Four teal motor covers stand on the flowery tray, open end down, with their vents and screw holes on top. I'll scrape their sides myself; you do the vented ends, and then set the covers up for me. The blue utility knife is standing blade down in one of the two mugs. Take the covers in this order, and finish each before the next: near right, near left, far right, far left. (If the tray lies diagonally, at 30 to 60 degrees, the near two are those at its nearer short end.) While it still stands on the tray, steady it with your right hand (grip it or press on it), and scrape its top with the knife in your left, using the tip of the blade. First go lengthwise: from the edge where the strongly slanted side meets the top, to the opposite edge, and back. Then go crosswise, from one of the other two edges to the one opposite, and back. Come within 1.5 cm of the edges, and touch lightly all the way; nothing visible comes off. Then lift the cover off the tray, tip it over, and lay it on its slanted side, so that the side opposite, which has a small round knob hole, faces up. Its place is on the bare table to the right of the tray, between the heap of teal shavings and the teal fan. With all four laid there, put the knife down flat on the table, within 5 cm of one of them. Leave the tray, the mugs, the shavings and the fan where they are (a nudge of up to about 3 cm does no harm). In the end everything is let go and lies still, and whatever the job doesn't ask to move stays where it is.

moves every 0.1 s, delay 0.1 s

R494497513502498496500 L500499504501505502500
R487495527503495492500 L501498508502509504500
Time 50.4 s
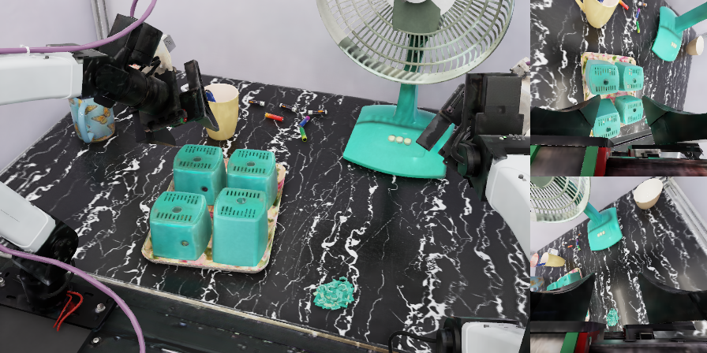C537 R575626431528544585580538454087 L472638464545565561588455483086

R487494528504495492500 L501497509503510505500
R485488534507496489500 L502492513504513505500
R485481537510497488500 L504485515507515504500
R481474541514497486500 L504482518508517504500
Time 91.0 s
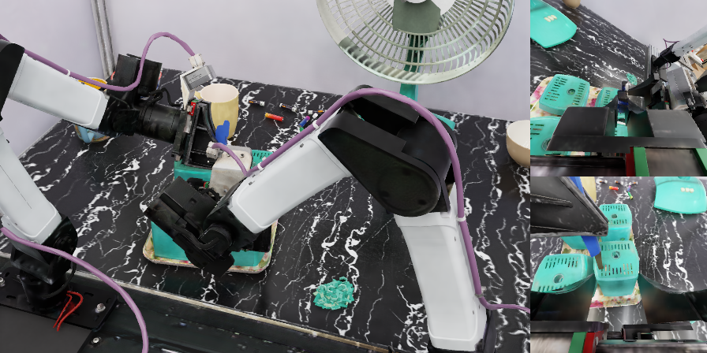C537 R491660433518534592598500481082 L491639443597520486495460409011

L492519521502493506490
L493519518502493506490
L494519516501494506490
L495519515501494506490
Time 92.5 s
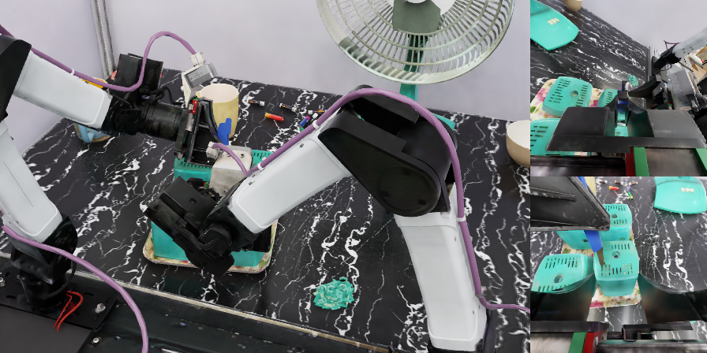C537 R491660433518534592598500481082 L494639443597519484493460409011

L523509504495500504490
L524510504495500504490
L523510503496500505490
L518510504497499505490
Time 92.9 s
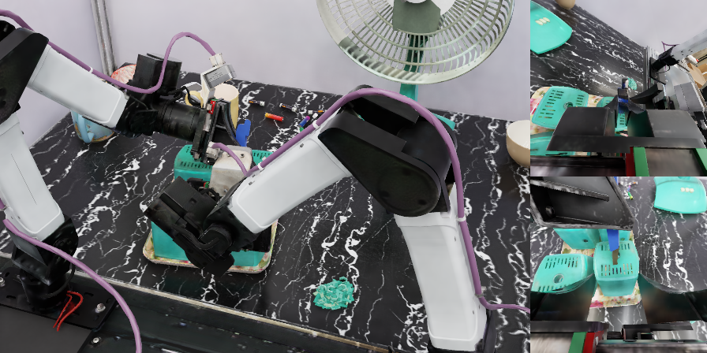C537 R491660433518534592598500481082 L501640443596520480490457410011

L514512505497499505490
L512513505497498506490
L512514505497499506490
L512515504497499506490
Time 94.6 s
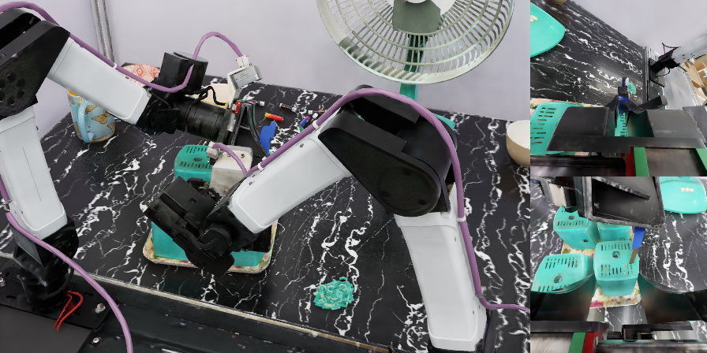C537 R491660433518534592598500481082 L508640442595522477489455412011

L508518503498498506490
L505517503498498506490
L502517503498498506490
L500518503498497506490
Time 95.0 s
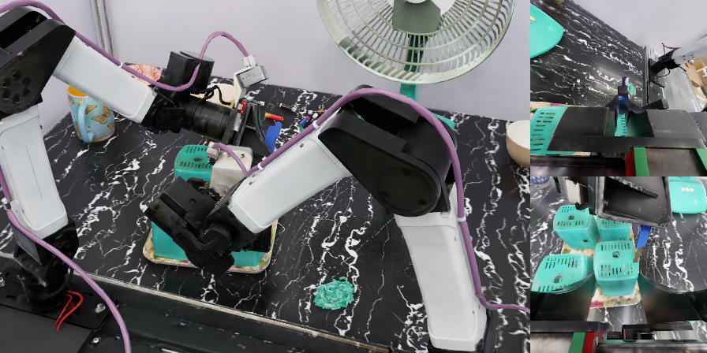C537 R491660433518534592598500481082 L510640442595522476488454412011

L500517503498497506490
L500517503498497506490
L500517503498497506490
L500517503498497506490
L499517503498497506490
L491523502496497507490
L483529500493496509490
L479527501493495507490
L475526500493495506490
L470523501494494505490
L467520502494493504490
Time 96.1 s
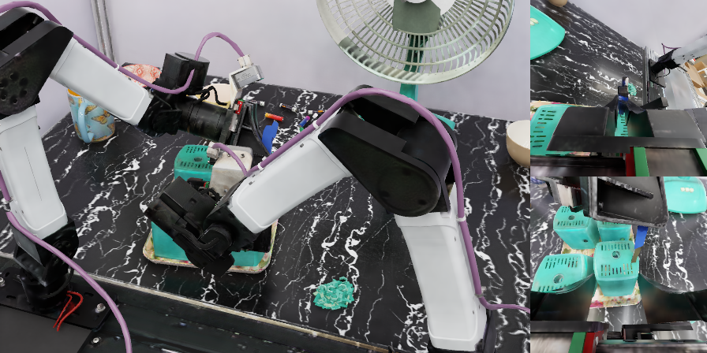C537 R491660433518534592598500481082 L507640443596520479489455411011

L466519500495494503490
L466519499495494502490
L467519498496495502490
L470518497497496502490
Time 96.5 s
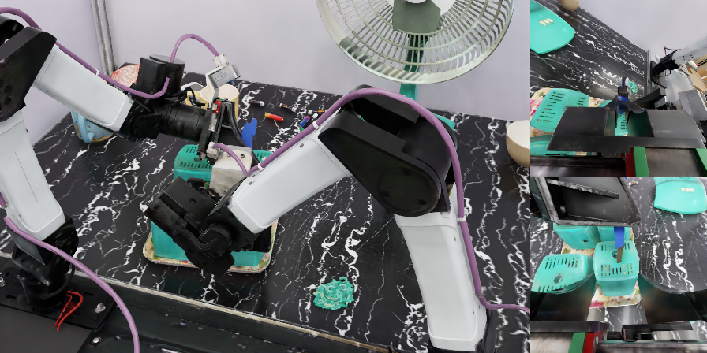C537 R491660433518534592598500481082 L499640444597517485494456410011

L475518496496497503490
L478519496496498504490
L480519496495498504490
L481520495495498504490
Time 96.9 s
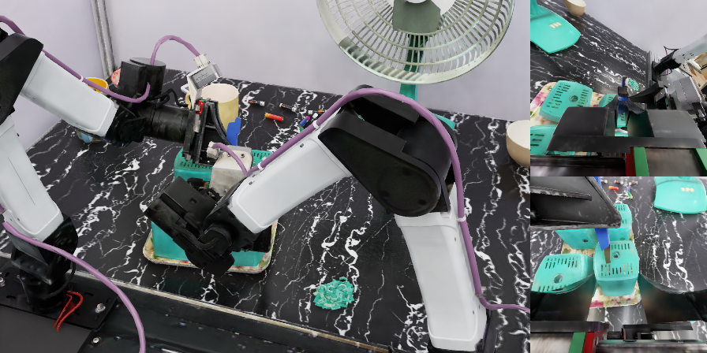C537 R491660433518534592598500481082 L494639445598515488496459409011

L481520495495497504490
L481520495494497504490
L481520495494497504490
L483521496493497505490
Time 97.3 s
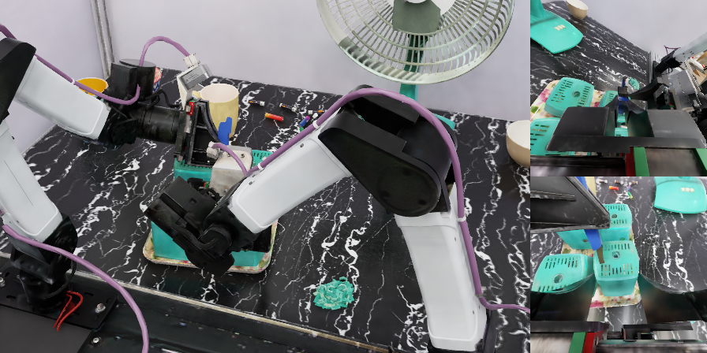C537 R491660433518534592598500481082 L491639445599514491497461408011

L486521495493498505490
L489521495492498505490
L490521494493498505490
L491521494493499505490
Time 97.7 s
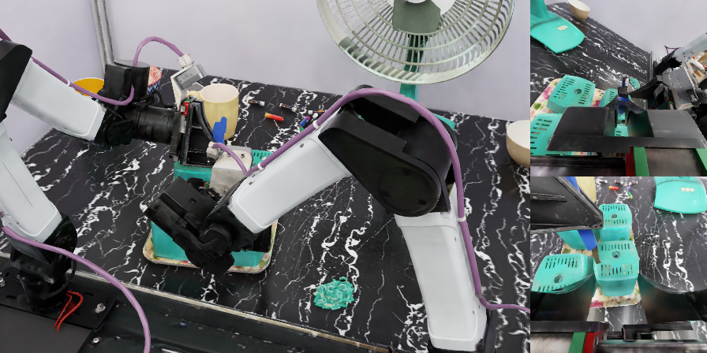C537 R491660433518534592598500481082 L490639445599514491497461408011

L491521495492499505490
L491521495492499505490
L491521495492499505490
L491521495492499505490
L494506496496500502490
L496491498499502499490
L497488498500502499490
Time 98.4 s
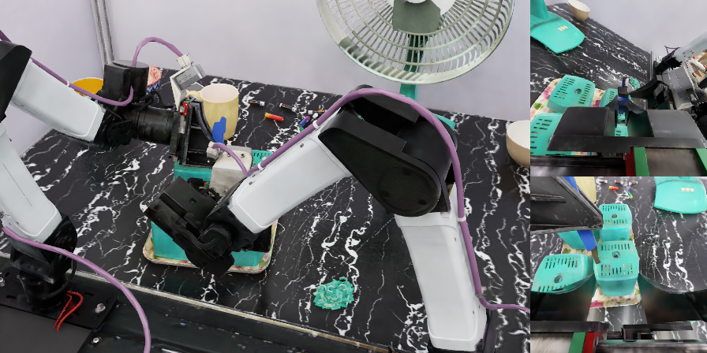C537 R491660433518534592598500481082 L490639445599514491497461408011

L496481502499500499490
L495473508500497500490
L491472520499491501490
L487474529497485502490
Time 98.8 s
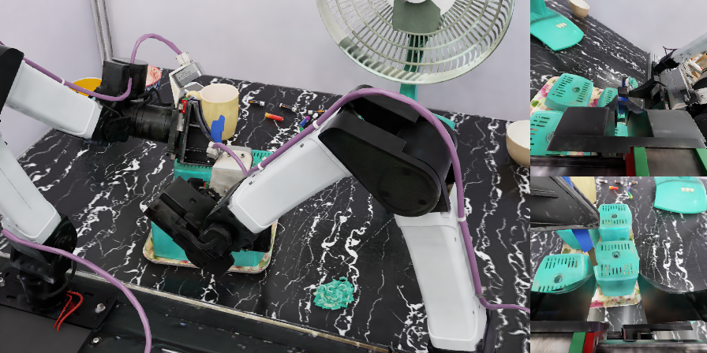C537 R491660433518534592598500481082 L489635445599515493499459409011

L482485536493479504490
L478493539490476506490
R499489502502501500490 L476494540490475506490
R499478504504501501490 L474492540490474506490
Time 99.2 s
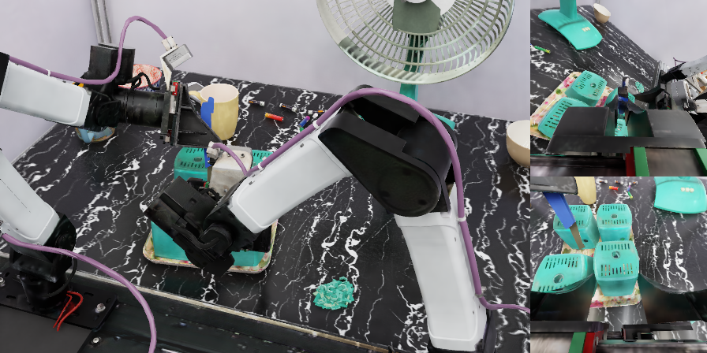C537 R491660433518534592598500481082 L483635455597521512521454414011

R498478504504501501490 L475491535492476504490
R498479504504501501490 L477490531493479503490
R498479504504501501490 L484490521495486501490
R498479504504501501490 L491488515498491500490
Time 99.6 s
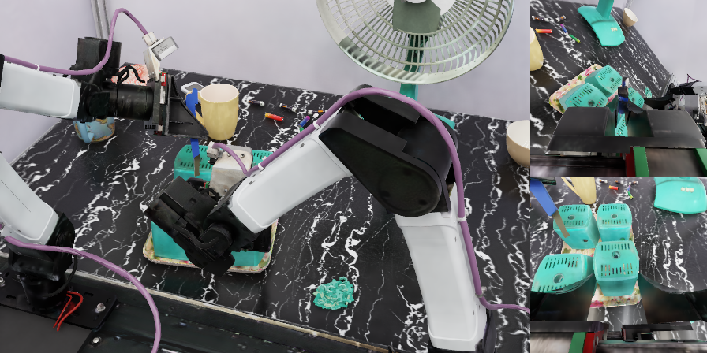C537 R491660433518534592598500481082 L476636463591529530542449425011

R498479504504501501490 L496486509500495499490
R498479504504501501490 L498485507501497498490
R498477504503501501490 L499484506502498498490
R498475505503501501490 L499483506503499497490
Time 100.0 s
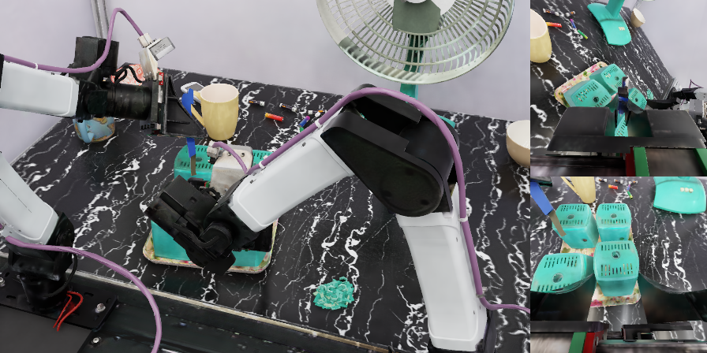C537 R492659432518535592598499482082 L476636464590531532544448427011

R504470505503503502490 L499484506503499498490
R512467505502505502490 L499489504
R526472504502508502490 L500495501
R537478504501511502490
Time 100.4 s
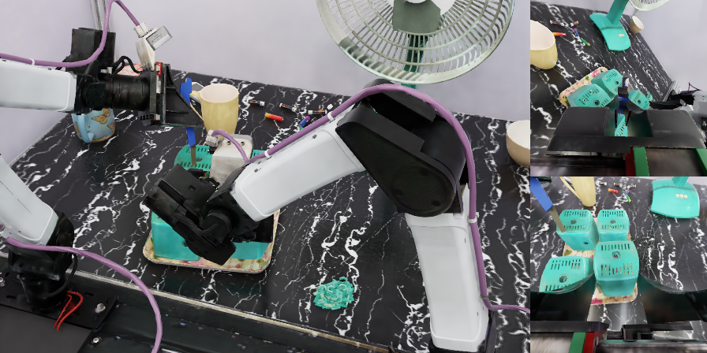C537 R493653432519536591598498481082 L476632466590528534544449426011

R540486505501512502490 L500502498
R546494503501514501490 L500502498
R549500499500514500490 L500502498
R554503496500514499490 L500502498
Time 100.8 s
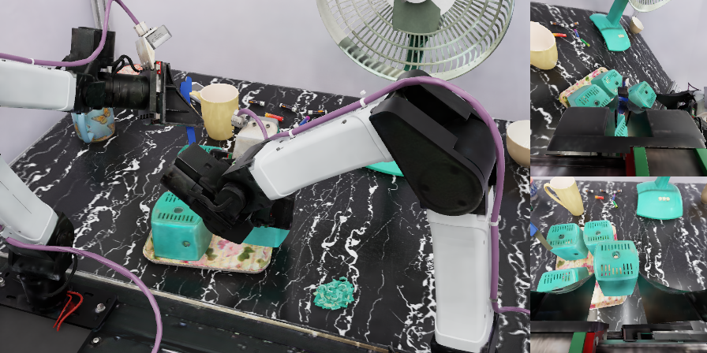C537 R504649433528538588596500470082 L476632466590528534544449426011

R556501494501515499490 L500502499
R556499493501515499490
R554498492502515499490 L500502499
R555500490502516498490 L500501499
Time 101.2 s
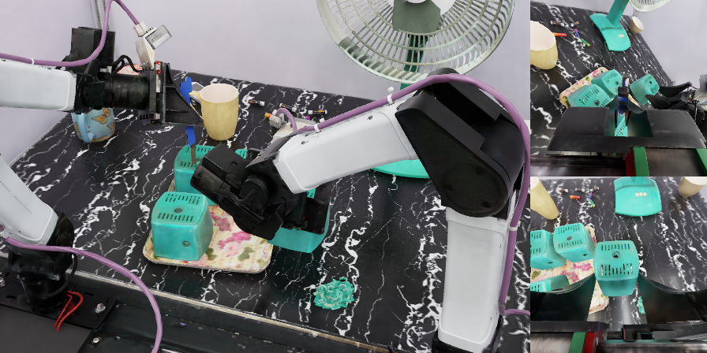C537 R519649431539540583591499458082 L476632466590528534544449426011

R556500489502516498490 L500501499
R556500488502516497490 L500502499
R556500486503516497490
R555500485504516497490
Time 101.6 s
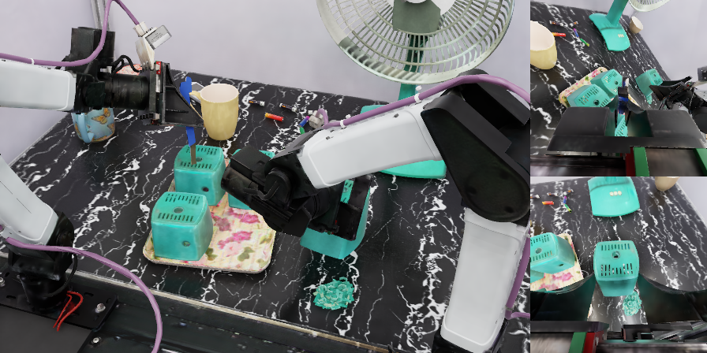C537 R534649428550541576584499445082 L476632466590528534544449426011

R554501485504516496490
R554504484505516495490
R552505485505516495490
R547505486506514495490
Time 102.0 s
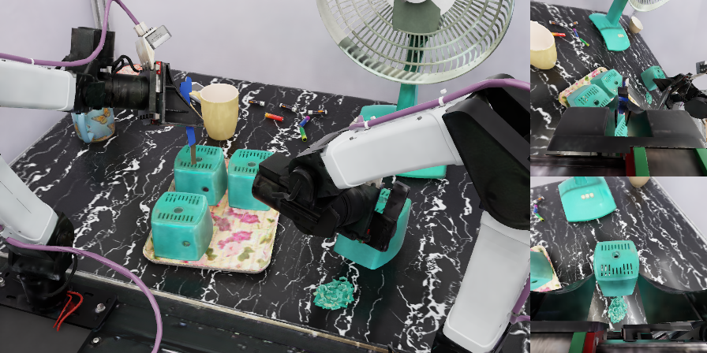C537 R549652422562542566573499432082 L476632465590528534544449426011

R534501492506510495490
R526504495506507495490
R520506498506505494490
R520510498505505494490
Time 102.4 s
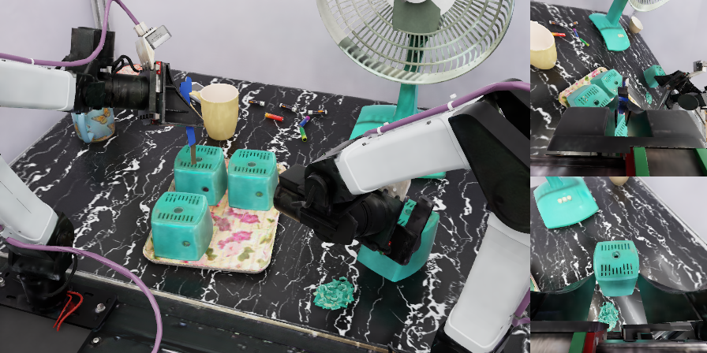C537 R556654419567541561568499426082 L476632465590528534544449426011

R518509500506505494490
R513506503506503494490
R510506504506502494490
R508506505506501494490
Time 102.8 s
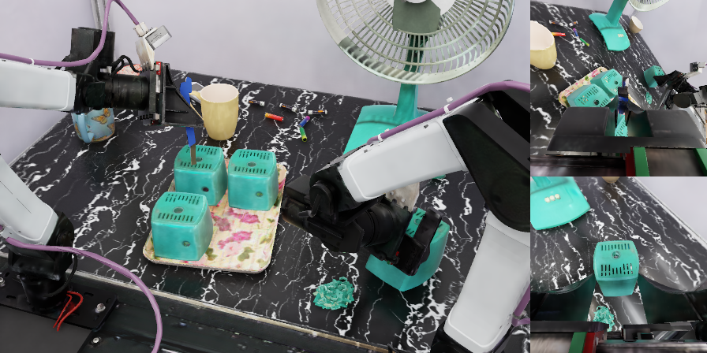C537 R558657418569541559565500424082 L476632465590528534544449426011

R508507505505501494490
R508508505505500494490
R508508505505500493490
R509506505505500493490
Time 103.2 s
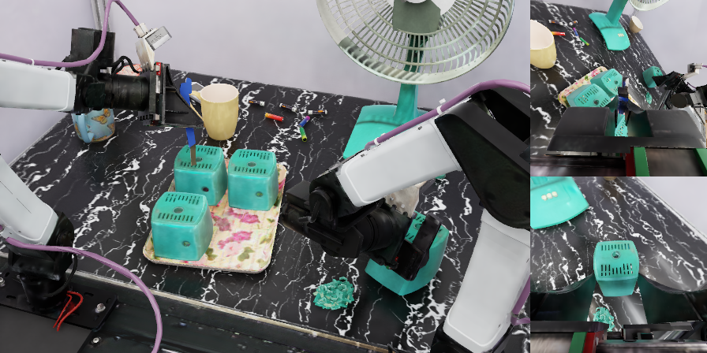C537 R558660418569541559565500424082 L476632465590528534544448426011

R508503505505500493490
R508501505505500494490
R507500505504500494490
R507500504504500494490
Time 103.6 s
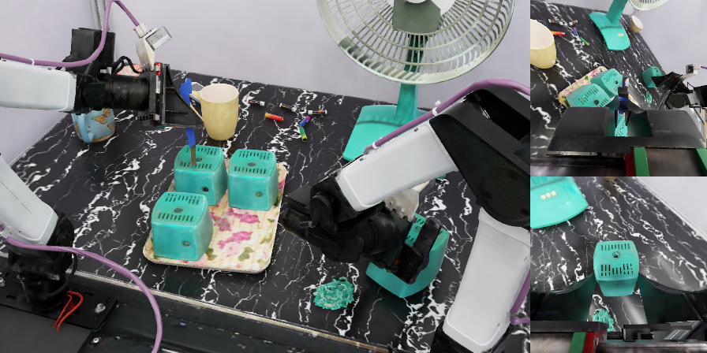C537 R558660418569540560565501424082 L476633465590528534544448426011

R507500504504501494490
R507500503503500494490
R505499503502500496490
R503498502
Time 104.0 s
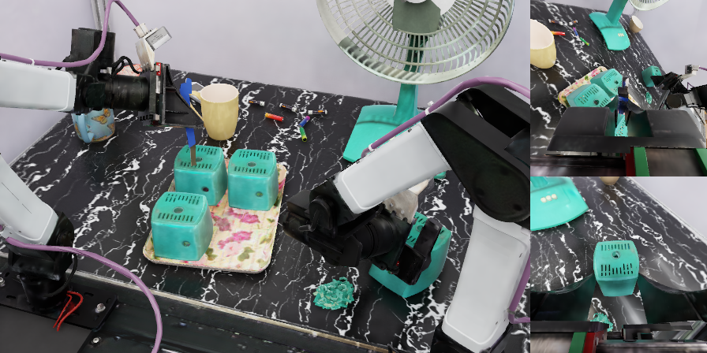C537 R560661419571536560565500424082 L476633465590528534544448426011

R501497502
R500497501
R500498500
hold
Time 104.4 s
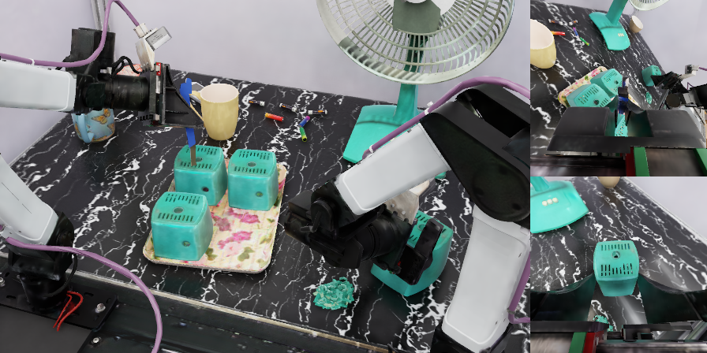C537 R560661419571535561565500424082 L476633465590528534544448426011

hold
hold
R500499500500500500514
R500499500500500500505
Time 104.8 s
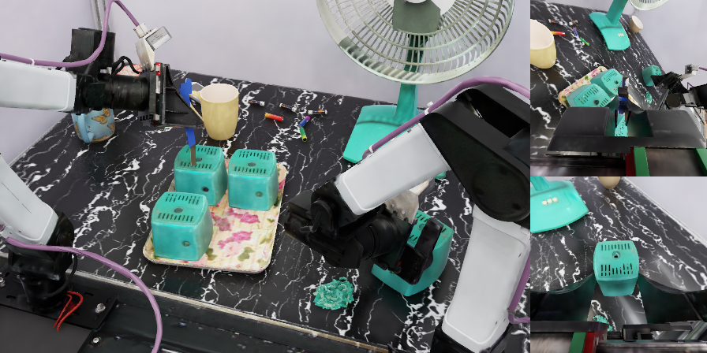C537 R560660419571535561565500424082 L476633465590528534544448426011

R500499500500500500505
hold
hold
hold
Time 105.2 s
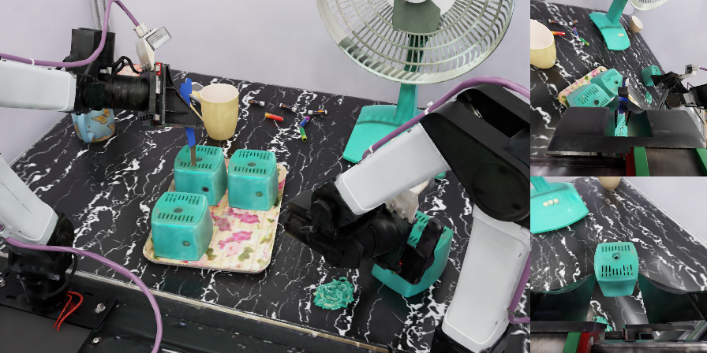C537 R560660419571534561565500424086 L476633465590528534544448426011

R499491500
R499483500499501501500
R498476503495503504500
R497473506491504506500
R498479508485506510500
R498488505478506513500
